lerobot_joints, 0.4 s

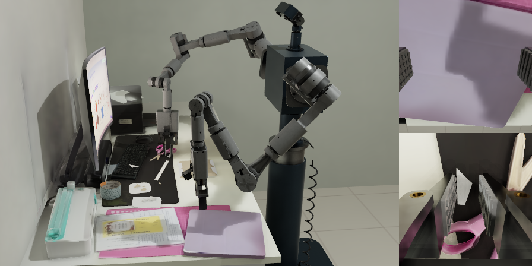R joints -25 63 19 -82 75 77 -18, 446 -233 26, 1 0 -100, 99 -16 1, 20. L joints 44 93 -100 -107 -22 150 -29, 367 435 123, -4 0 -100, 2 -100 0, 81. Camera 512 1774 851, -10 -93 -34, -99 10 0
{"right_j1.pos": -24.7, "right_j2.pos": 62.7, "right_j3.pos": 19.3, "right_j4.pos": -82.0, "right_j5.pos": 75.4, "right_j6.pos": 76.5, "right_j7.pos": -17.9, "right_grip.pos": 25, "left_j1.pos": 43.6, "left_j2.pos": 92.7, "left_j3.pos": -99.5, "left_j4.pos": -106.9, "left_j5.pos": -21.7, "left_j6.pos": 150.4, "left_j7.pos": -28.6, "left_grip.pos": 100}

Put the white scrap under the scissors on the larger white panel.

{"right_j1.pos": -25.2, "right_j2.pos": 62.8, "right_j3.pos": 19.3, "right_j4.pos": -82.3, "right_j5.pos": 75.0, "right_j6.pos": 76.4, "right_j7.pos": -17.1, "right_grip.pos": 27, "left_j1.pos": 43.6, "left_j2.pos": 92.7, "left_j3.pos": -99.5, "left_j4.pos": -106.9, "left_j5.pos": -21.7, "left_j6.pos": 150.4, "left_j7.pos": -28.6, "left_grip.pos": 100}
